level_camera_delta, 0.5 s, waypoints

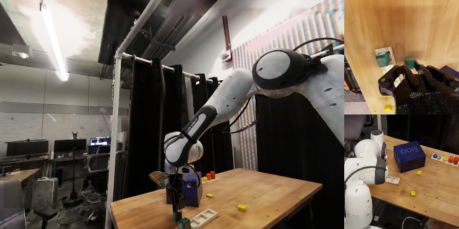R 3 335 657, 0 100 0, -46 0 89, 25. Camera 366, 1 -14 99, 100 5 0

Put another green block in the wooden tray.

R531446476500488500475
